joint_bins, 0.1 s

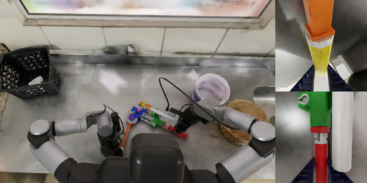R joints -88 -80 95 -110 60 -54 64, 287 -177 26, -16 43 -89, 84 -41 -35, 26. L joints -57 65 -66 -128 103 82 41, 96 135 21, -54 -17 -82, -29 -88 38, 26. Camera 7 32 1181, 40 0 -92, 3 -100 1

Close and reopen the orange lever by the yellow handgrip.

128 128 128 128 128 128 128 0 128 128 128 128 128 128 128 0
